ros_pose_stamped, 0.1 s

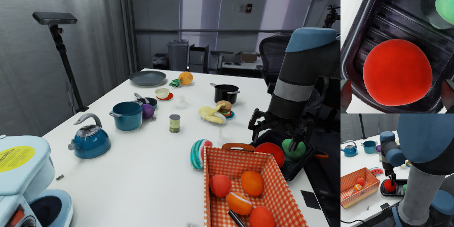R 344 63 87, 0 0 -100, -99 12 0, 85. Camera 503 538 425, 26 -82 -50, -95 -30 0
pose: {position: {x: 0.3442, y: 0.0631, z: 0.0870}, orientation: {x: 0.663, y: -0.749, z: 0.001, w: 0.002}}
gripper: {position: 0.0849}

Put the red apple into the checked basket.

pose: {position: {x: 0.3444, y: 0.0614, z: 0.0467}, orientation: {x: 0.662, y: -0.750, z: 0.001, w: 0.001}}
